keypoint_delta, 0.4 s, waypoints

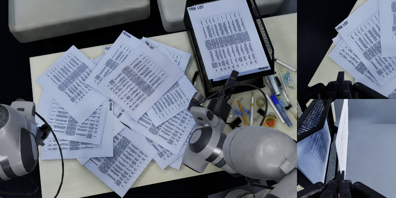R 291 1034 386, 44 1 90, -1 -100 1, 1. L -361 1086 163, 0 100 0, 73 0 68, 0. Camera 1261, 0 96 28, 100 0 0

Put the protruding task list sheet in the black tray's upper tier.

R529513523504509497504518499 L500500500503500503497500497
